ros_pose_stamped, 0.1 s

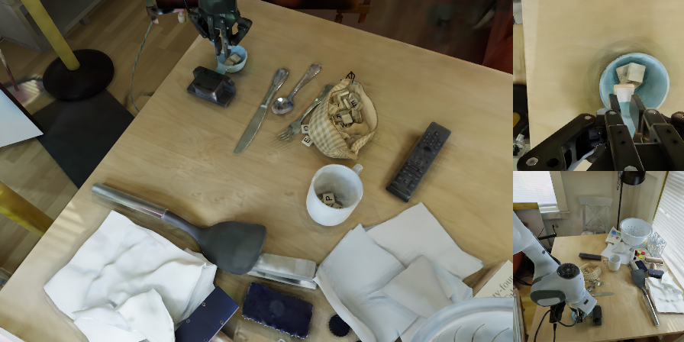R 368 -75 55, -1 0 -100, 33 94 0, 17. Camera 961 -1 596, -47 0 -88, 0 100 0
pose: {position: {x: 0.3680, y: -0.0755, z: 0.0546}, orientation: {x: -0.169, y: -0.986, z: 0.001, w: 0.003}}
gripper: {position: 0.0169}

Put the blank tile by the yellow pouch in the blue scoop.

gripper: {position: 0.0298}
